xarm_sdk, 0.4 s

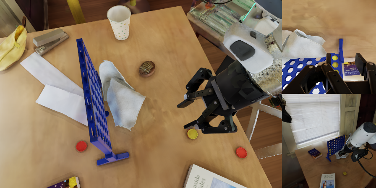R 547 48 194, 45 -28 -85, 51 86 0, 47. Camera 714 81 587, -30 -32 -90, -73 68 -1
arm.set_servo_cartesian([547.3, 47.9, 193.5, -179.7, 32.1, 149.3])
arm.set_gripper_position(453)

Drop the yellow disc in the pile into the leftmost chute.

arm.set_servo_cartesian([525.2, 68.0, 147.3, -180.3, 17.3, 150.6])
arm.set_gripper_position(448)
